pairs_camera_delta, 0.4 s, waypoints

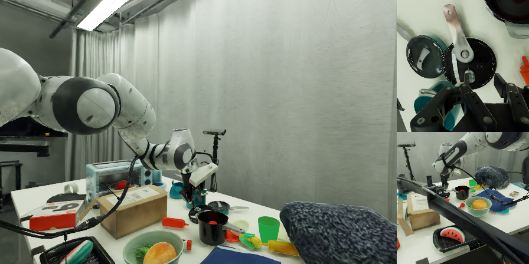R -10 311 868, 19 93 31, -69 35 -64, 44. Camera 429, 1 -100 -3

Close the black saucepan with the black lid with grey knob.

position x=-4 y=+21 z=+22 rotation rx=+1.6 ry=-14.9 rz=-4.8 grip=+1
